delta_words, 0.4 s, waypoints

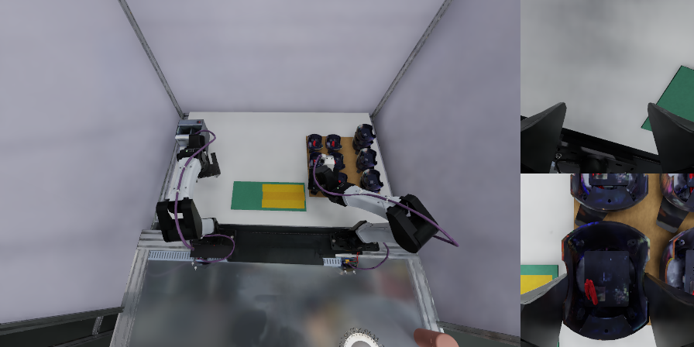R 251 916 443, 2 67 74, 100 0 -4, 75. L -276 844 439, -16 93 33, 95 6 30, 86. Camera 966, -3 88 47, 100 3 0

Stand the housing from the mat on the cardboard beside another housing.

R right 4 down 15 away 1 tipnear 1 tipright 1 close 12 L right 0 open 1
